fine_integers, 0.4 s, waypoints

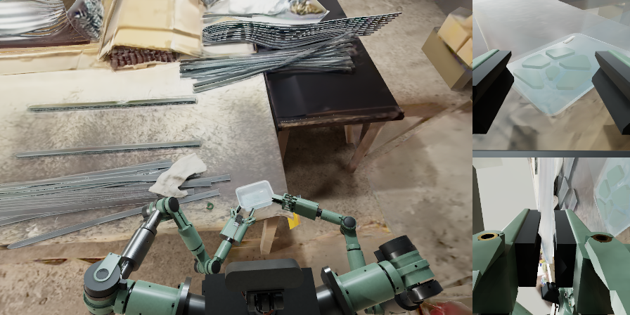R 432 -141 108, 47 87 -14, -19 -6 -98, 8. L 421 -7 46, 85 -47 -26, -48 -88 1, 53. Camera -117 48 1321, 55 -1 -84, -6 -100 -2
43206,-14121,10757,-16355,5415,-2639,829,42130,-704,4586,22057,-5595,16865,5318

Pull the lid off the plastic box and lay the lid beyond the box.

43087,-14007,11697,-16229,5290,-2745,0,41685,-552,4744,22027,-5596,16897,6834
